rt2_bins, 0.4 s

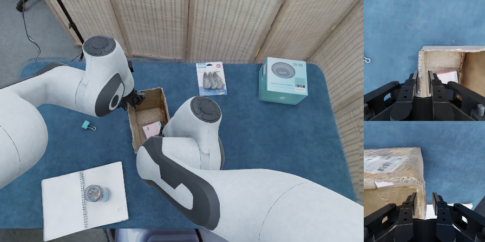R 425 17 147, -7 34 -94, -98 -18 0, 27. L 591 135 145, 0 0 -100, 18 -98 0, 16. Camera 267 -33 863, 35 -2 -94, -1 -100 2

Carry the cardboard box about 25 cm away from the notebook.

0 128 128 128 128 127 127 255 128 128 128 128 129 127 255
